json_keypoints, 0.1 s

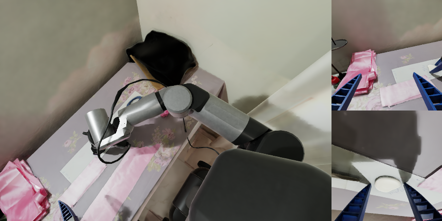R 531 56 18, 31 16 -94, -45 89 0, 66. L 436 316 174, 93 -26 -25, -27 -96 -3, 102. Camera 192 5 757, 22 -33 -92, -82 -57 1
{"right": {"points": [494.4, 36.5, 130.3, 550.7, 17.2, 17.4, 511.6, 94.3, 17.9]}, "left": {"points": [324.0, 346.6, 204.2, 419.3, 256.8, 172.6, 452.7, 374.3, 175.9]}}

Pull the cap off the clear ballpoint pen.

{"right": {"points": [494.4, 36.5, 130.3, 550.8, 16.9, 17.4, 511.4, 94.6, 17.9]}}
